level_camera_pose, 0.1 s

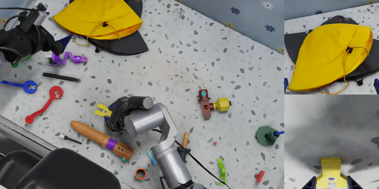R -119 1300 176, -42 89 17, -38 0 -93, 38. L -260 1085 425, 54 58 60, 73 2 -68, 103. Camera 1317, 0 98 18, 100 0 0
R470825294458589517462500407038 L435771356554558560573502432103

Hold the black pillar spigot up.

R470825294458589517463500407040
